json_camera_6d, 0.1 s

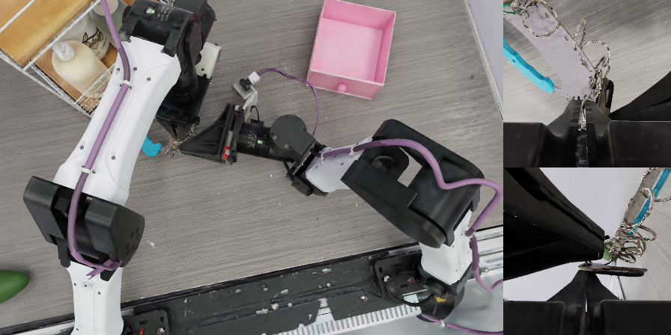R -115 -39 650, -98 -20 5, 1 17 99, 2. L -131 -68 656, -6 27 96, 95 30 -2, 2. Camera 745, 1 -17 -99
{"right": {"position": [-0.115, -0.039, 0.650], "rotation": [0.206, -0.965, 0.165, 0.012, 0.171, 0.985], "gripper": 0.002}, "left": {"position": [-0.131, -0.068, 0.656], "rotation": [0.290, -0.916, 0.277, 0.955, 0.296, -0.020], "gripper": 0.002}}

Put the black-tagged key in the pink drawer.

{"right": {"position": [-0.118, -0.038, 0.654], "rotation": [0.206, -0.963, 0.171, 0.021, 0.179, 0.984], "gripper": 0.000}, "left": {"position": [-0.111, -0.064, 0.659], "rotation": [0.357, -0.894, 0.271, 0.932, 0.359, -0.044], "gripper": 0.000}}
